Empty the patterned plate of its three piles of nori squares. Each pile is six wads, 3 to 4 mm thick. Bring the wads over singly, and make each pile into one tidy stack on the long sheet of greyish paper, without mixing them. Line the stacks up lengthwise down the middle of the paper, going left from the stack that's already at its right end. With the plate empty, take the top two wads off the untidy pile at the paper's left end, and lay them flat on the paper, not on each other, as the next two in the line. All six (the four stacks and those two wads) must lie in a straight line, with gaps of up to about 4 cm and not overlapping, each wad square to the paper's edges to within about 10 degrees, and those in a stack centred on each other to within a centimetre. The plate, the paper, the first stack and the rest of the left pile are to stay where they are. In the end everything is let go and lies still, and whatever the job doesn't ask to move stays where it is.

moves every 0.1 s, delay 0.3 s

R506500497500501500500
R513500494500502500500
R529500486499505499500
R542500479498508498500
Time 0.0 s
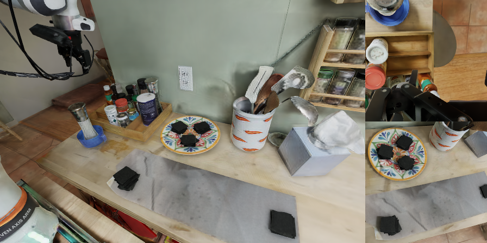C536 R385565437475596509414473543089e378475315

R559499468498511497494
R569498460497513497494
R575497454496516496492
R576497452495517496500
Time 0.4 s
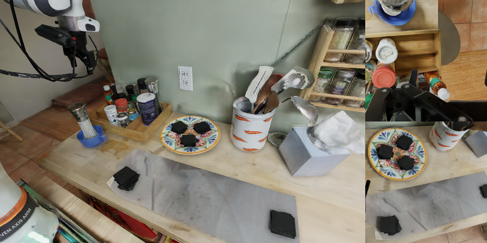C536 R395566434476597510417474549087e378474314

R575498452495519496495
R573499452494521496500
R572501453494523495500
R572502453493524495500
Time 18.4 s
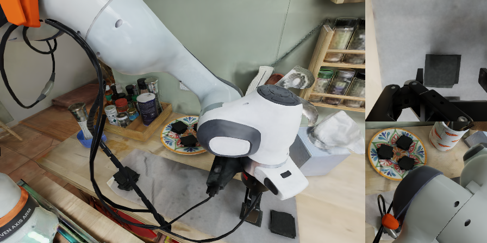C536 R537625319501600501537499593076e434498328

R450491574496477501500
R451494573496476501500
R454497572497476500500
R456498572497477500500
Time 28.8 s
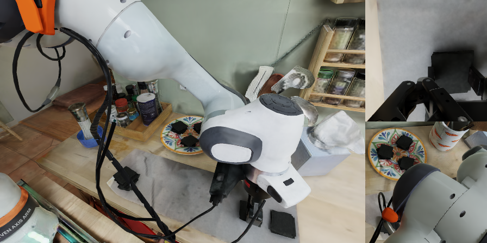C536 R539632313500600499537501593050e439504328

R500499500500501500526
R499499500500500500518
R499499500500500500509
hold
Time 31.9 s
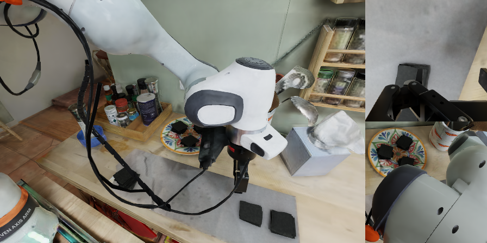C536 R526619340500600498507502600076e426493331

R454501571499459502500
R456504571499463501500
R458507570499466501500
R464513561499473501500
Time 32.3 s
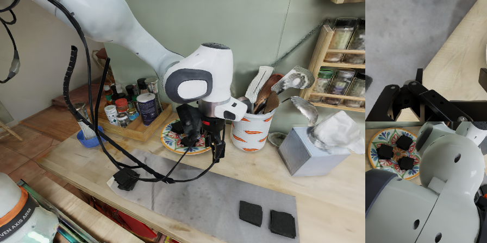C536 R513618362498600495472504596076e419489335

R470518553499479501500
R484523533499486500500
R495526517499492500500
R503525505500495500500
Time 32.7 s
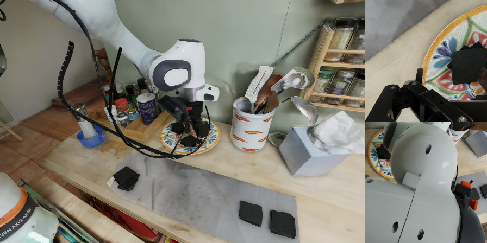C536 R500620384498600494446504584076e415489339

R507521499500497500500
R507516499
R506512500
R506510500
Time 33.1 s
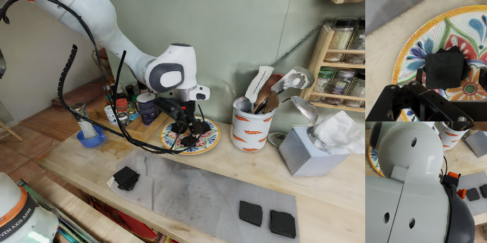C536 R497625389499600494441505581076e415490342

R506510500
R506510500
R506510500
R506510500
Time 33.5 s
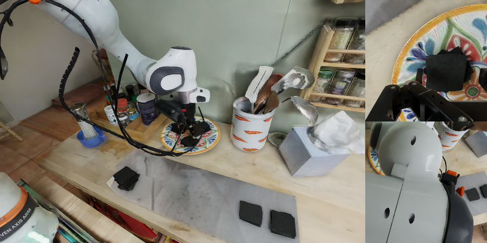C536 R497627388499600493441505581076e416491342

R505509500
R505509500
R505508501
R505506501
R504502502
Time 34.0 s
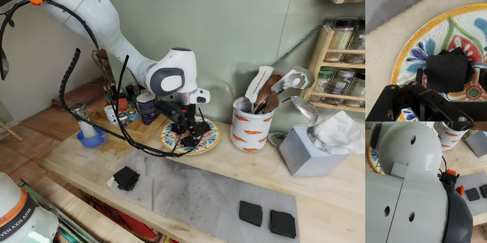C536 R498628388499600493440505580076e417492343

R504500502
R502498502
R501499502
hold
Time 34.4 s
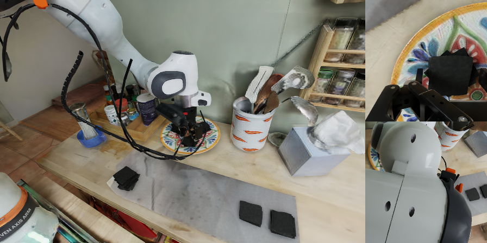C536 R499630388499600494440504580076e418493344

hold
R498500500
R498500500
R498499499
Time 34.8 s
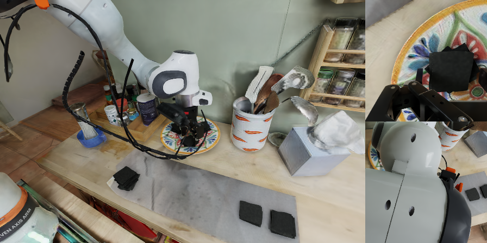C536 R499629389499600494440504580076e418493344

R498499499
R498499499
hold
hold
hold
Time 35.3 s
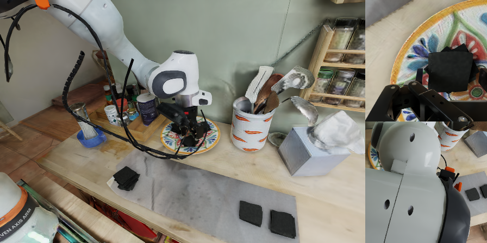C536 R499629389499600494440504580076e418493344

hold
R500499499500500500460
R500499499500500500460
R500499499500500500461
R500499499500500500470
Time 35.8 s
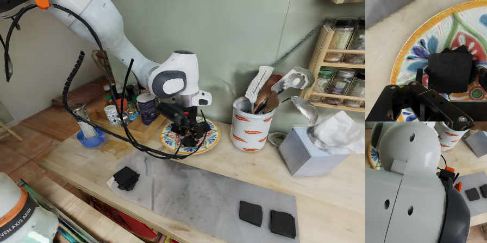C536 R499629388499600494440504580073e418493344

R500499499500500500479
R499499499500500500484
R499497499500500500484
R499495499500500500484
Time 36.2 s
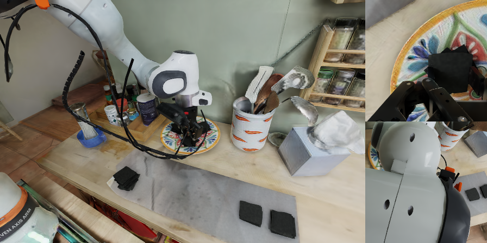C536 R499629388499600494440504580050e418493344

R500489499
R500484499
R501474498500502500490
R501467497501505500490
R510457487502509499490
R518450478502512499490
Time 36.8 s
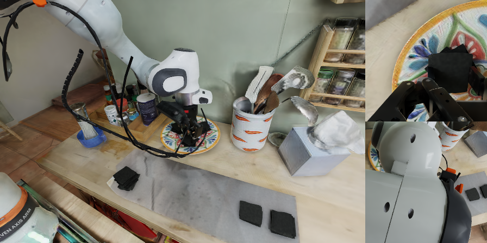C536 R499626388498600494440504580050e417491342

R532455462503515499490
R542463451503516499490
R545477449503516499490
R543488452503515499490
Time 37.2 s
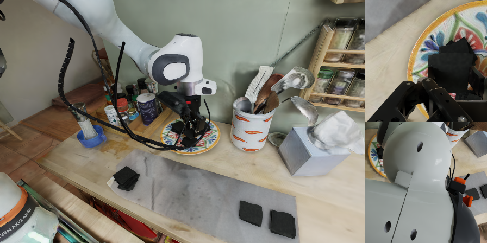C536 R504613383499600496447503585050e414488338

R532496466502511500490
R524500478502508500490
R515504491501504500490
R510506498
